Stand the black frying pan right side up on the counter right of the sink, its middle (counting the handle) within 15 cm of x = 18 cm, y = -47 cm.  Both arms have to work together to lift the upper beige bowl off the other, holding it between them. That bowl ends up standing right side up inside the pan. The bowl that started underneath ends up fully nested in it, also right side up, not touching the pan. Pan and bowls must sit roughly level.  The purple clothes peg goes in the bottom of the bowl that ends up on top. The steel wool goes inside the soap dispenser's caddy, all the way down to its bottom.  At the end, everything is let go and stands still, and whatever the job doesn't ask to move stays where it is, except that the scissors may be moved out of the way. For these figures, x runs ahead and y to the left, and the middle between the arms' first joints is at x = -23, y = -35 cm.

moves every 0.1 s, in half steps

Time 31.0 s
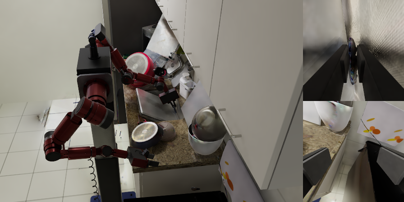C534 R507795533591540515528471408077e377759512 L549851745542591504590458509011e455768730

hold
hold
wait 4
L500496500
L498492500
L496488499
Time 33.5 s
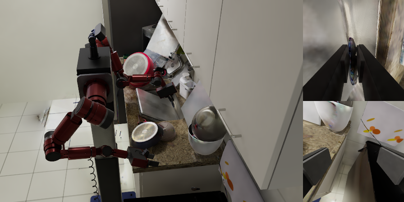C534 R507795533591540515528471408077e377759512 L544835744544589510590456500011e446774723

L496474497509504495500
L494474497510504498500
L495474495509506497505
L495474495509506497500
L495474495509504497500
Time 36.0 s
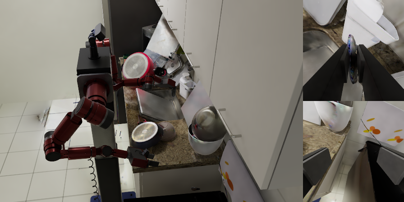C534 R507795533591540515528471408077e377759512 L546800737568560541571460442011e435781718

L507478497515508496500
L510478498515508496500
L514476498517508496500
L514476498517508496500
L512476498515508496500
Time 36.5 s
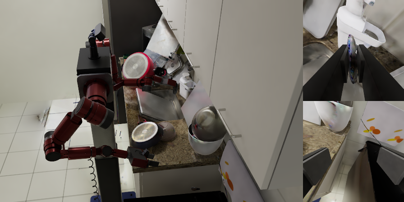C534 R507795533591540515528471408077e377759512 L549794736574551544564467431011e435781721

L514476498515508494500
L515476496517510494500
L514476498517510496500
L514476498515508496500
L514476498515508494500
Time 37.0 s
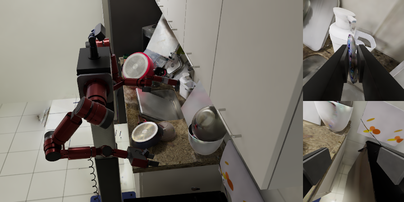C534 R507795533591540515528471408077e377759512 L553788735580541545557475422011e436781725

L514476498517508494500
L514474498517508496500
L514476498515508496500
L514476498515508494500
L514476498517508494500
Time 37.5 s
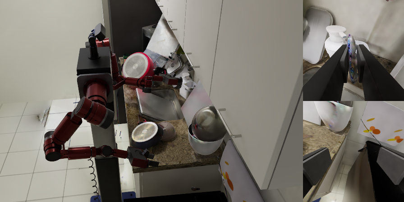C534 R507795533591540515528471408077e377759512 L557781735585531544550485415011e438781729

L514474498517508496500
L514476498517508496500
L514476498517508494500
L514476498517508496500
L514474498517508496500
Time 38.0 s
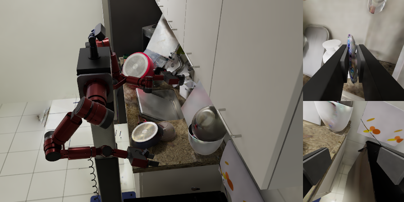C534 R507795533591540515528471408077e377759512 L560775734589521541543497410011e440780733

L514474498515508494500
L506486499509506497500
hold
hold
hold
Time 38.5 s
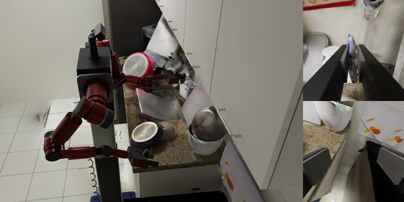C534 R507795533591540515528471408077e377759512 L562772734590517539539501408011e440779736

hold
L512504504509496491500
L521508507520494485500
L515508506516496490500
L517502509
L523500511
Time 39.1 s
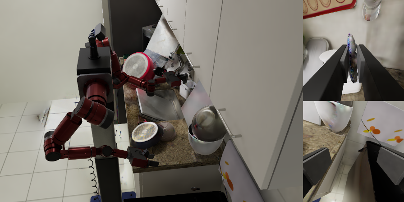C534 R507795533591540515528471408077e377759512 L566774735590507543542506410011e443777737

L526500514
L526500514
L522498513
L517508511499498504500
L515518508497498506500
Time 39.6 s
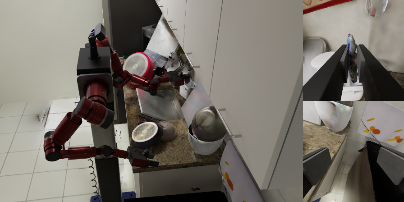C534 R507795533591540515528471408077e377759512 L572776738590509543543507410011e448775737

L513522506495498505500
L513522506497498506500
L515522506497498506500
L513520506497498506500
L511520506494496511500
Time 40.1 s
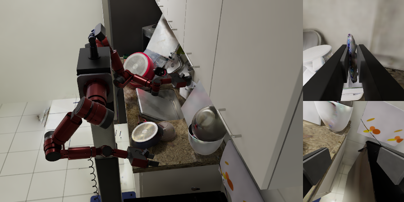C534 R507795533591540515528471408077e377759512 L575781740588514544544506410011e450773736

L510524503491494517500
L510524501489494519500
L508514501492496511500
L508512501492496511500
L508520503491494517500
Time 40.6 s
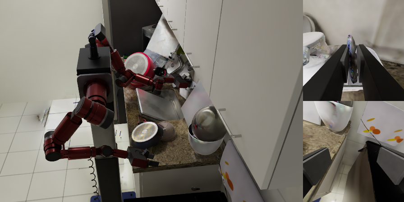C534 R507795533591540515528471408077e377759512 L577788741582533547548507412011e455769731

L510518501491494517500
L508514501492496513500
L508512501494496511500
L506514501494496513500
L506510501494496511500
